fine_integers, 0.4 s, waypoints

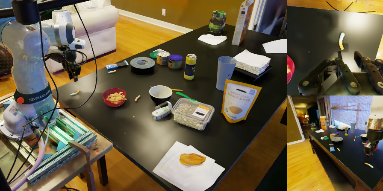R 265 153 93, 1 0 -100, -1 100 0, 34. Camera -312 -816 716, 63 53 -57, 65 -76 0
26493,15294,9269,-201,31362,-58,3381

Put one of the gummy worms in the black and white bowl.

25528,14457,1018,-153,31409,-36,3418
